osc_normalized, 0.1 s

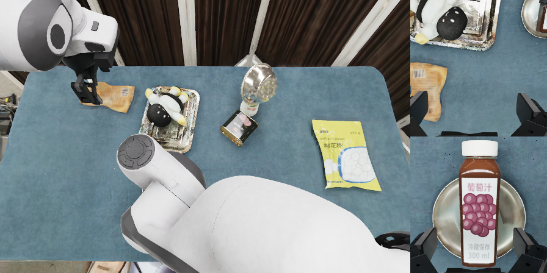R 370 111 97, 1 0 -100, -100 2 -1, 75. L 561 248 324, 0 0 -100, -100 0 0, 85. Camera 228 -14 854, 37 1 -93, 5 -100 1

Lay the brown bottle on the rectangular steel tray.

[0.001, 0.000, -0.070, 0.000, 0.000, 0.000, -0.76, 0.000, 0.000, 0.000, 0.000, 0.000, 0.000, -1.00]
